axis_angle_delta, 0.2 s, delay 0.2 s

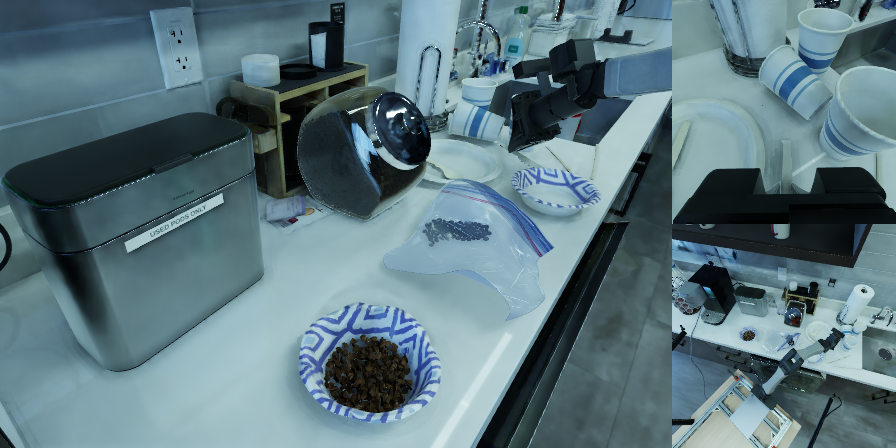R 586 -170 39, 79 -11 -61, -12 -99 2, 12. Camera 13 565 395, 74 -39 -54, -46 -89 0

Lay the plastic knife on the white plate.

position: 0.6 0.5 5.4; rotation: -0.18 -0.94 0.29 6.0; gripper: 0.6
